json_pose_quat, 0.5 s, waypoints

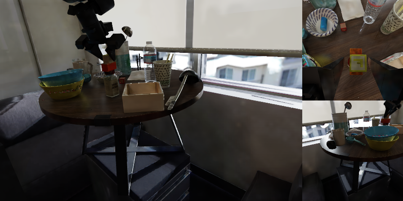R 463 -52 155, 46 11 -88, 21 -98 -1, 50. Camera -6 -608 253, 74 56 -38, 59 -81 -5
{"arm": {"position": [0.463, -0.052, 0.155], "rotation": [0.031, -0.964, -0.103, -0.245], "gripper": 0.050}}

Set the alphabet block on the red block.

{"arm": {"position": [0.437, -0.058, 0.185], "rotation": [0.032, -0.963, -0.101, -0.246], "gripper": 0.067}}
